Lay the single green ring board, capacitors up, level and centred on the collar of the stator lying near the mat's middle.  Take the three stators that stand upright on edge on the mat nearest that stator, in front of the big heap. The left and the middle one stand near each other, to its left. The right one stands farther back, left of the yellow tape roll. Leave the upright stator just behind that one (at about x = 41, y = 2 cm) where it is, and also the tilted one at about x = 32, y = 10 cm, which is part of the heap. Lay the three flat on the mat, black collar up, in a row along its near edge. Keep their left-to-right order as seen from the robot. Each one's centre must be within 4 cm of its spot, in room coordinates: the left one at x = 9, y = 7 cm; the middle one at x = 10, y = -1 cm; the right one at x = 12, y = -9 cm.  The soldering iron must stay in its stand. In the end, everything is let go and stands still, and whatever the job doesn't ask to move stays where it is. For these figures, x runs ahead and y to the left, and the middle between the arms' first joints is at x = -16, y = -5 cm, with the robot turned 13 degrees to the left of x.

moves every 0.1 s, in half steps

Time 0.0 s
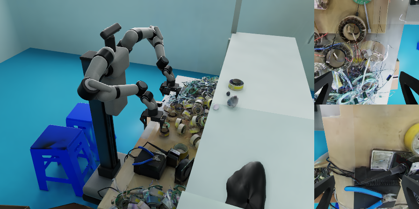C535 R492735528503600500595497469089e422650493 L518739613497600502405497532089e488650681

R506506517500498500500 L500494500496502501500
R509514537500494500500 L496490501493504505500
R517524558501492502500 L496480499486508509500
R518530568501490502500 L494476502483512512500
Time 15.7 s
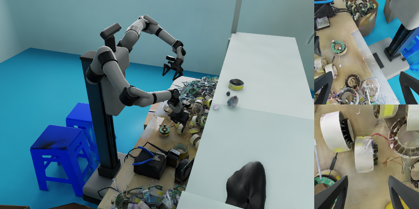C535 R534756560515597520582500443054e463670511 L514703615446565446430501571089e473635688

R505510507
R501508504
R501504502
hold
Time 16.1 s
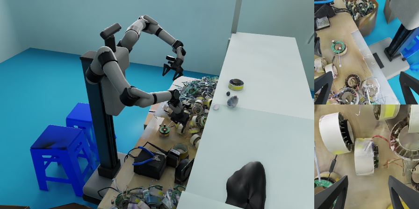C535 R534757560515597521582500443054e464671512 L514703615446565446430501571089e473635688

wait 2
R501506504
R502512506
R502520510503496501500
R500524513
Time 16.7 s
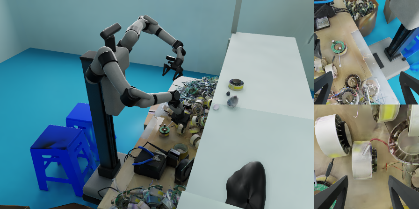C535 R536759561515597521582499443054e464673513 L514703615446565446430501571089e473635688

R498528511
R496530512
R497520510
R496516508
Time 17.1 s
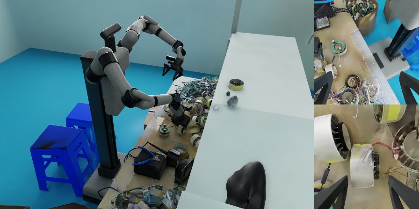C535 R536763562515597522583500444054e465675514 L514703615446565446430501571089e473635688

R498514507
R498518505
R496516506
R496512506
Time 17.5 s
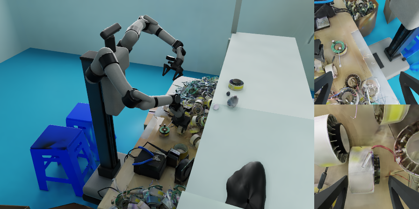C535 R536765562515596522583500444054e466677515 L514703615446565446430501571089e473635688

R496512506
R498512505
R495512504
R495508504501498502472
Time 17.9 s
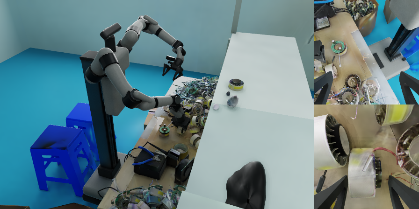C535 R536767563515596522583500444048e466677516 L514703615446565446430501571089e473635688

R497506503498498501472
R497504503498498501484
R496504501501500502489
R494504500501500502489
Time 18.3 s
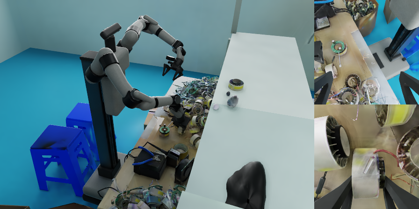C535 R537767563515596522583500444038e466677516 L514703615446565446430501571089e473635688

R496504499501500502489
R496502499
R496502499
R496502501
R496502501
R496502499
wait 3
R500496500
R501490497
R505472490499498498490
R508454480
R501446478496490489490
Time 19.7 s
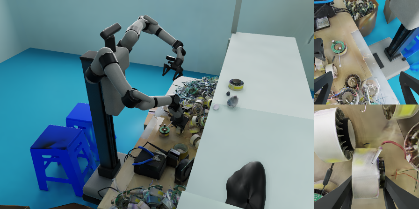C535 R534765562512597522584502446038e464675514 L514703615446565446430501571089e474635688

R502438482496484478490
R490448491497476474490 L498506490
R487458488493474470490 L498514482
R485458488493474469490 L495524470
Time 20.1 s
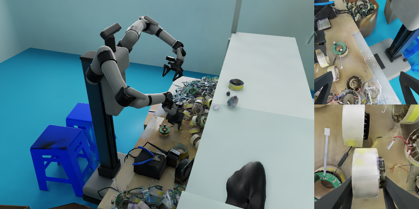C535 R528758562521595524592489462038e458668507 L514703613446564446431502572089e475636688

R488454491494474466490 L494534462
R488454491494474466490 L493544451
R488454490495474468490 L490552444
R489458493495474468490 L487554441
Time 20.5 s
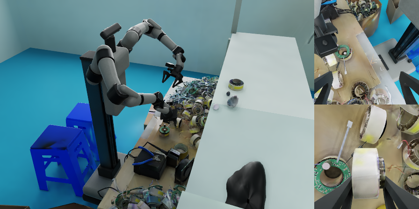C535 R521753562533591527594472481038e450661502 L513711603446564446431503572089e480641686

R491462493495476468490 L489554440
R501470496496484478490 L492538460
R499474496498484477490 L492538460
R497472499496478472490 L494546453
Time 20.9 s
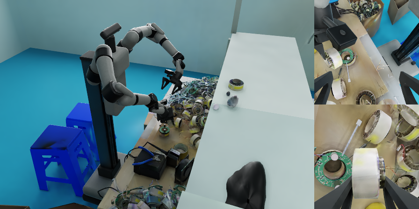C535 R517751561541586530591459495038e445657500 L511718594446564446431503572089e486648684

R496478499498484477490 L493538462
R497480499498484477490 L493540462
R496474501498478471490 L499548456
R492480501499484479490 L494540462
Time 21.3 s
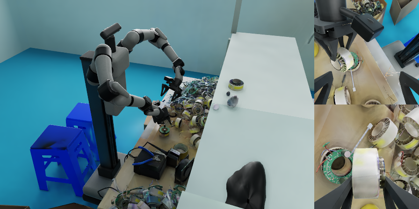C535 R512751561546582534586449508038e441655499 L510724584445563446431502573089e492655680

R496478499498484477490 L490540461
R499472503497476469490 L497548456
R495478504499482479490 L495540463
R496480499499484479490 L488534466
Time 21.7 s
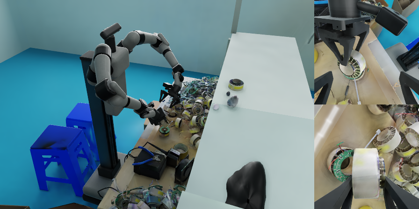C535 R508750562550577540577440520038e438654498 L508730577445563446431502573089e496662676

R499474498497480474490 L493538470
R495480498498484477490 L496536476
R497482497498484477490e481498494 L488530479
R499480498497482475490e481500494 L494530483504498501500
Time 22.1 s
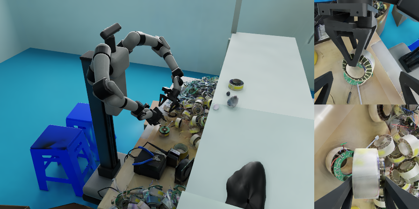C535 R504749561554571545565431532038e436652498 L506735571445563446431502573089e498666673

R495482498499484479490 L493528486
R501484502502490487490 L496522495
R501484502502492487490 L499518498
R504484499500490483490 L502516499504496501500
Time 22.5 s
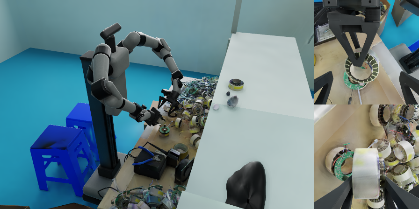C535 R502748562555568549557427537038e434652497 L505737569444563446432502573089e499668671

R500486500501490485490e483506494 L500516500
R503486497500490487490e480508492 L498516501
R503486497500492487490 L501516502506498498500
R504484505503494490490 L501514502506498500500
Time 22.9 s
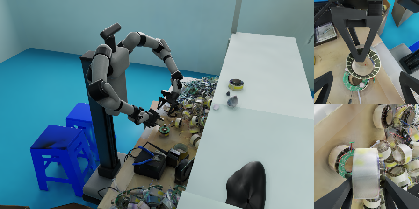C535 R500749560556566551551425542038e432653496 L505738569444563446432502573089e499669671

R505482507503494490490 L501512504504496501500
R504482505502492489490 L502510506504496501500
R503484503502494489490e485506495 L502510506
R509484501503498490490e485508495 L501510504
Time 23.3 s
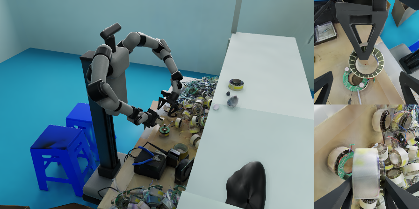C535 R498748561556564553546423544038e431654496 L505738569444563446431501573089e499669671

R511486502502500495490 L501506504
R513484506 L501504504
R517480505502500493490
R517480505502500493490
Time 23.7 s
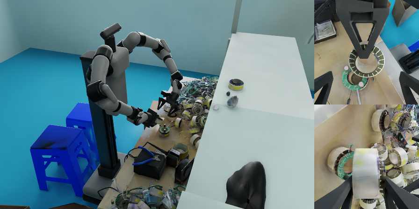C535 R498748561556563553546422543038e430654495 L505739569444563446431501572089e499669671

R511488502
R508494497
R504496499
R504496499
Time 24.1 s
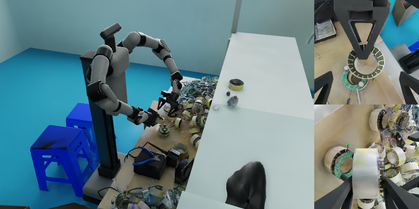C535 R499747561557563553545422543038e430654495 L505739569445563446431501572089e499669671

hold
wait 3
L497506497
L494512494
L486524486
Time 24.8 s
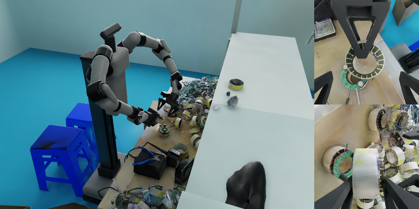C535 R499747561557562554545422543038e429654495 L505741569445564446430501572089e499670670

L481534477
Re488510496 L476536475
Re485512495 L476532475
R494508500 L482524479
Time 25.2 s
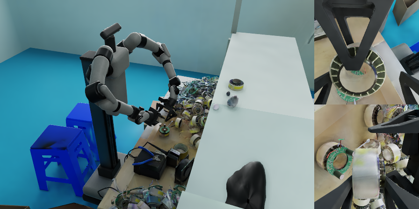C535 R501745561559561553543420542038e428655495 L501748565445564446430500572089e499675668

R488510502 L484518480
R496504499 L488510485
L491506488
L495502493500500500462
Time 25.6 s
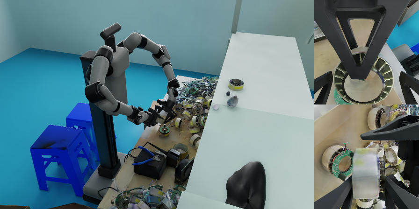C535 R500746561558562554545421543038e428655495 L499750563445564446430500572082e500678666

L498500494500500500462
R504498501 L499500496500500500476
R506496498 L499498496500502500485
R504496499 L497498497500502500485
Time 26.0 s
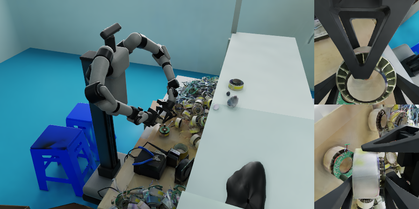C535 R499747561557562554545421543038e428656495 L499750563445564446430500571066e500678666

R504498501 L497498497500502500485
R503498501500500500518
R503498501500500500518
R500500500500500500514
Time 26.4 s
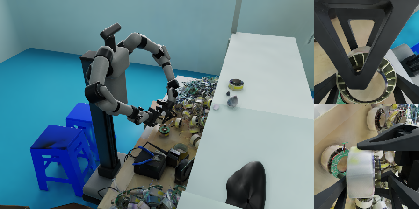C535 R500746561558561554544421543053e428656495 L498750562445564447430500572066e500678666

R496504499
R496504499
R496504499e493506498
R497504499e493506498
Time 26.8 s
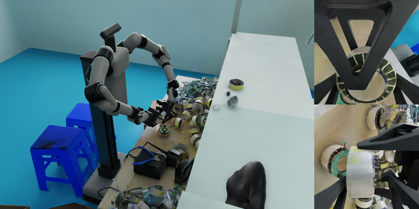C535 R500746561558562553544421543054e427655495 L498750562445564447430500572066e500678666

R492494495
R485486488
R473472472
R464460460500500500500
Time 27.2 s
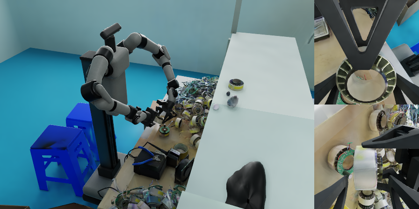C535 R495743558556563554546422542054e423652494 L498750562445564447430500572066e500678666

R486462450502508506500 L494502502501504496490
R507470449503514514500 L489506504503508490490
R530482449506522521500 L477510506508514482490
R544488446504524524500e492496496 L472510506513518476490
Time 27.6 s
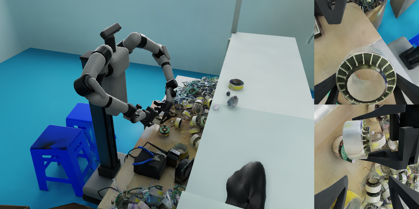C535 R498738550555567551558426534054e418646495 L495753564447571454436502577066e500677665

R546494445505524526500e499502496 L472508504514522474490
R541498444506526528500 L474508503514522474490
R533506452507524531500 L475512501514522474490
R544498450506524528500 L477516502514522474490
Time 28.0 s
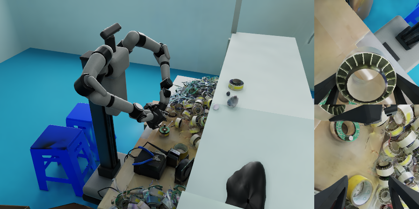C535 R506737538549575544577439519054e419645494 L489756565455584470449504586066e502674661

R546494456507522525500 L489522493513522472490
R542496457507522525500 L498528488513522472490
R533496467504516518500 L502532482514522474490
R522498477502510510500 L505534483514522474490
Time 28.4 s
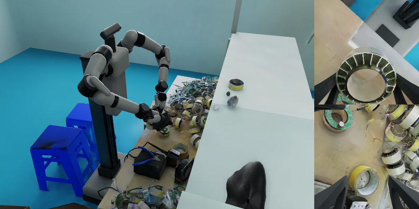C535 R513737531543580541587451506054e422646494 L488762564467593485464503593066e505675653

R509500490502504506500 L503534484512522474490
R508498493 L503532484511520477490
R503500497 L503518490508510486490
L504516492504504492490
